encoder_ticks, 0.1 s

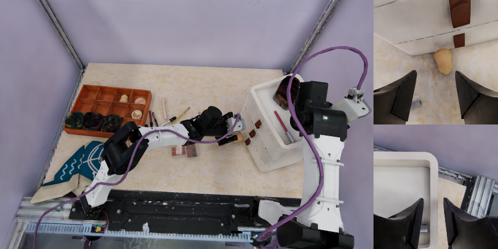R joints -7 67 87 -77 48 50, 214 -443 309, 25 -78 -58, -95 -31 1, 32. L joints -56 129 92 9 16 22, 325 -222 85, 25 -86 -44, -96 -17 -21, 61. Camera -107 -40 894, 50 1 -87, 4 -100 1
1966,2815,3039,1173,2597,2616,32,1415,3511,3097,2154,2233,2300,61

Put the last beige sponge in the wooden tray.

1966,2815,3039,1173,2597,2616,32,1399,3607,3176,2191,2216,2287,61
